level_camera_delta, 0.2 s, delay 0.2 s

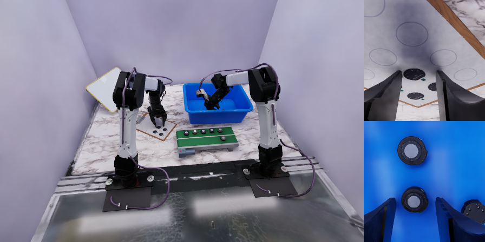R 164 681 804, -57 82 -1, 0 2 100, 46. L -128 692 715, 0 100 1, 94 -1 33, 40. Camera 710, 0 68 73, 100 0 0

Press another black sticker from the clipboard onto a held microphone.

R498503500500500499501 L497509495497498501501
